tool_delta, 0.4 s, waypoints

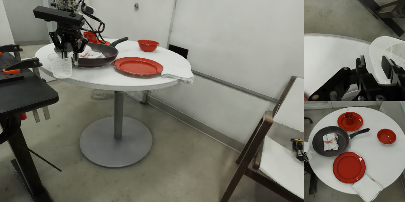R -293 227 643, -8 100 -1, -100 -8 1, 33. Camera 307, 6 51 86, 99 -13 0

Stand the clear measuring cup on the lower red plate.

R500500502500500500496
